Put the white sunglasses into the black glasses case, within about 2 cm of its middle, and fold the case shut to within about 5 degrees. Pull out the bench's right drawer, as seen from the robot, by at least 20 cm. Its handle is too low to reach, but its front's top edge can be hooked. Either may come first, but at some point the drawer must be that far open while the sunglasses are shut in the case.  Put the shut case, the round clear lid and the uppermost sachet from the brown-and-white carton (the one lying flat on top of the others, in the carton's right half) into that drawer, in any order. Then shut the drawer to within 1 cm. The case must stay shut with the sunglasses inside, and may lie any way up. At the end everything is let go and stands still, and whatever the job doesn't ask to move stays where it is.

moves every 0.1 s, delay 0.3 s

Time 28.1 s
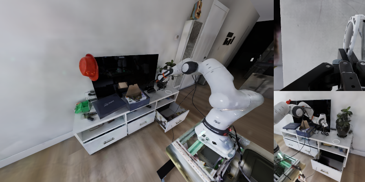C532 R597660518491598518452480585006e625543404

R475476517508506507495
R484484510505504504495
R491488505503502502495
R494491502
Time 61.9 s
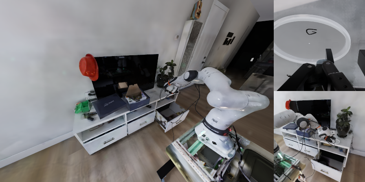C532 R640683531492582556401501485040e642565408

R496511505
R496509505
R496508505
R497507504
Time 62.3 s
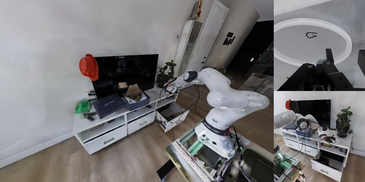C532 R640685531492582556401501485040e641567407

R497507504499501501460
R497506504500501501460
R498504503500501501464
R499503501500500500473
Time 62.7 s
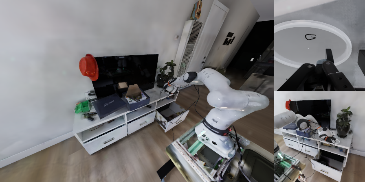C532 R639686532492583556401500485037e641568407

R500503499500500500483
R501503498500500500491
R501503497499500500492
R501503497499500500492
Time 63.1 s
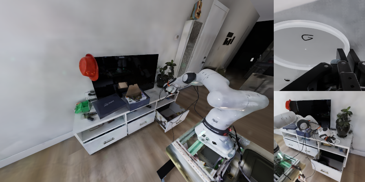C532 R639686533492582556401500486009e640570407

R501503497
R501503497
R501503497
R501503497
R501503497
R501503497
R501503497
R501503497
R501503497
R501503497
R501503497
R501503497
R504494492
R506486487
R509475471498502502492
R512464457496503504492
R507461435492506509492
R501460418488509513492
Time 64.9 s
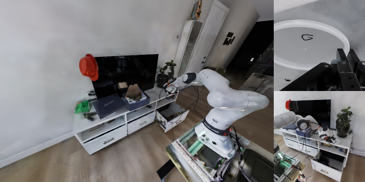C532 R640686532492583556401500486009e642567407

R495461402486510515492
R492462392484511516492
R490469387483512517492
R490476386482514518492
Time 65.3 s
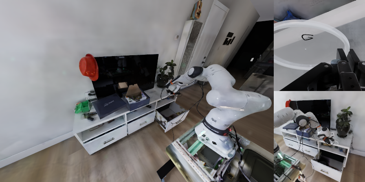C532 R643683515487587548401486498009e651553405

R487497397482514518492
R484515409482513518492
R480539433484511516492
R477556454486510515492
